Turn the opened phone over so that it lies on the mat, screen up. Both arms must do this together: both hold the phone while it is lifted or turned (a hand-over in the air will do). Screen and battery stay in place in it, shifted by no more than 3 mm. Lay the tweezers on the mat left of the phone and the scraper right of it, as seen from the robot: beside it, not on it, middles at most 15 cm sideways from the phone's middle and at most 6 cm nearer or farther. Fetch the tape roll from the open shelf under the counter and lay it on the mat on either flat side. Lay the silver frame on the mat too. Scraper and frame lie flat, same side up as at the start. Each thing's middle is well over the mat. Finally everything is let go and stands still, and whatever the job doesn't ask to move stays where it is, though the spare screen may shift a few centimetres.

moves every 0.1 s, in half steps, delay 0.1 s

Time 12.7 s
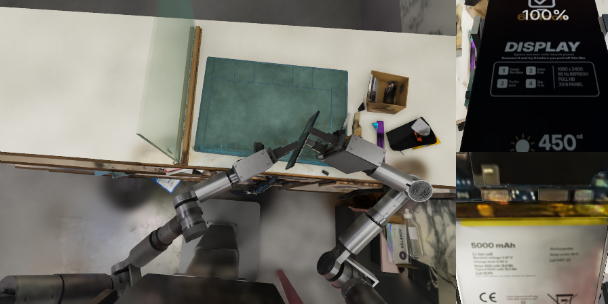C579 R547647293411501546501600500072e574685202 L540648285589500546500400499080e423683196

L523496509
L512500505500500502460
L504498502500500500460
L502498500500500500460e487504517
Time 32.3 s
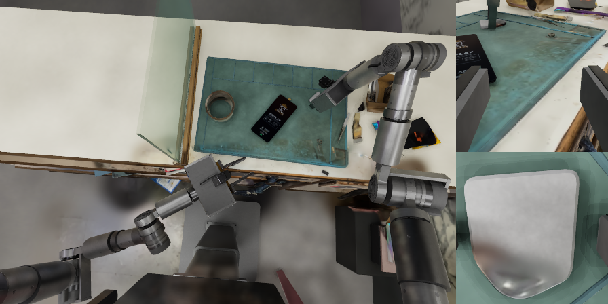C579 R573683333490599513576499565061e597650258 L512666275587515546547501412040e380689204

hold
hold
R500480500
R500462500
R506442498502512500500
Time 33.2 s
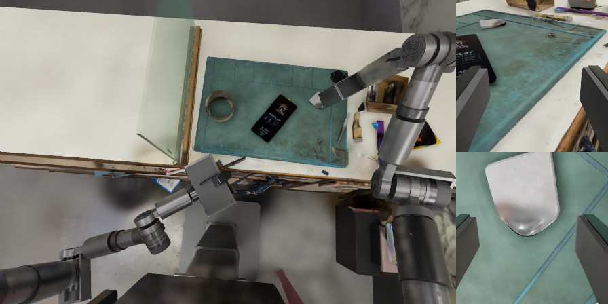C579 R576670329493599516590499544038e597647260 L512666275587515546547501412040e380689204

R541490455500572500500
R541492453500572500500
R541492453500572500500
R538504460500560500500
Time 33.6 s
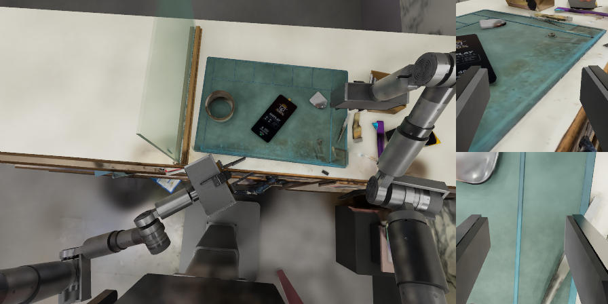C579 R587667317504599516598499482032e596653256 L512666275587515546547501412040e380689204

R534514462502548500500
R520526473500526500500
R511536485500508500500
R507522492
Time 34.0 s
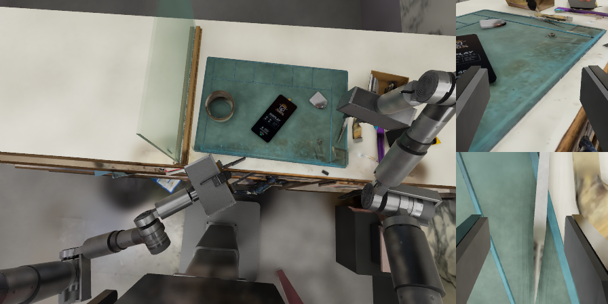C579 R591671312507599515592499462032e596657252 L512666275587515546547501412040e380689204

R504508496
hold
hold
hold
R500516494498504500491
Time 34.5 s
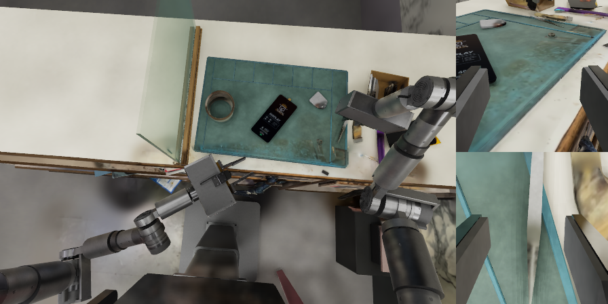C579 R591673311507599515592499461032e596659250 L512666275587515546547501412040e380689204

R501534488498508500491
R501546488500506500500
R499550490500504500500
R500534494
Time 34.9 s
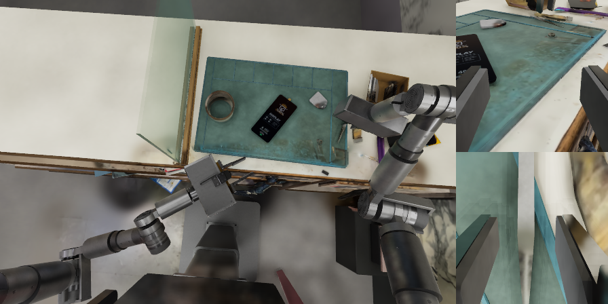C579 R592680310508599515590499457024e596662246 L512666275587515546547501412040e380689204

R500518496
R500508500498500500476
R500504500498500500476
R498500500500500500493
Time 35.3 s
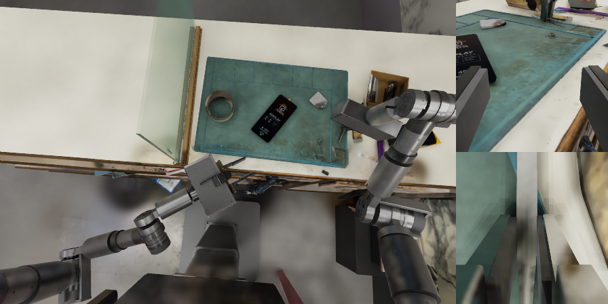C579 R592683309508599514590499456008e595665244 L512666275587515546547501412040e380689204

R500500500500500500493
R500500500500500500493
hold
R500482500
R500464500
R478448505
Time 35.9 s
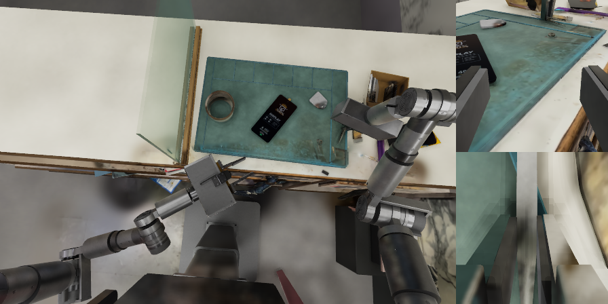C579 R592680309508599513590498456008e594662246 L512666275587515546547501412040e380689204

R457438511
R415456519
R381480525
R361494523
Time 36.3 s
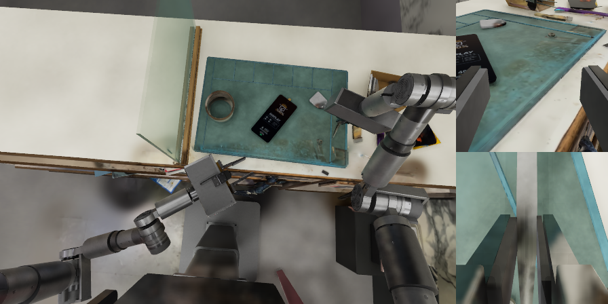C579 R577672312509599514589498455008e585657253 L512666275587515546547501412040e380689204

R355496521
R353496521
R355498521
R355498519502498502493
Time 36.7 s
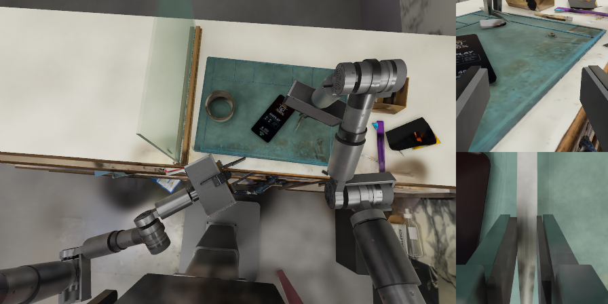C579 R551672316509599514589498455008e567653255 L512666275587515546547501412040e380689204

R355496519
R365502516e430454508
R375506516e442452510
R421526511
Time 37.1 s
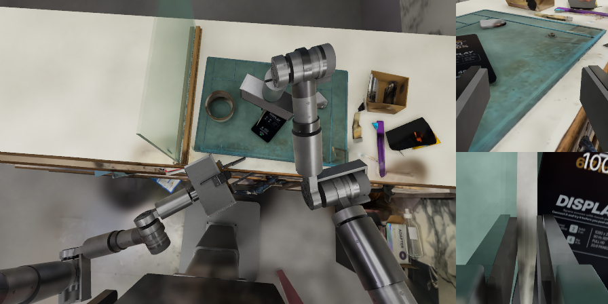C579 R520673321508599515589500455008e551645255 L512666275587515546547501412040e380689204

R458544503
R484544499
R496532496
R500522498e516508503
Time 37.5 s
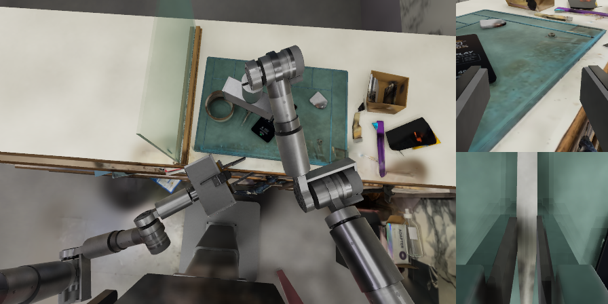C579 R514680322508599515590500456008e547644254 L512666275587515546547501412040e380689204

R502516498e518506507
R506508504500500498516
R502502502500500500516
R500500500500500500506
